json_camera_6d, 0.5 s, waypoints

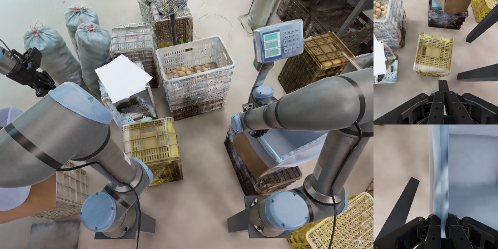R 380 72 1129, 17 68 71, 88 -43 21, 5. L -496 -122 845, 47 40 79, 30 76 -57, 1. Camera 1733, -2 -47 -88
{"right": {"position": [0.380, 0.072, 1.129], "rotation": [-0.455, -0.586, 0.670, 0.875, -0.434, 0.214], "gripper": 0.005}, "left": {"position": [-0.496, -0.122, 0.845], "rotation": [0.831, -0.504, -0.237, 0.301, 0.765, -0.570], "gripper": 0.001}}

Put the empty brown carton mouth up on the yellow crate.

{"right": {"position": [0.371, 0.071, 1.096], "rotation": [-0.483, -0.576, 0.660, 0.858, -0.460, 0.226], "gripper": 0.000}, "left": {"position": [-0.496, -0.122, 0.845], "rotation": [0.831, -0.504, -0.236, 0.301, 0.764, -0.570], "gripper": 0.001}}
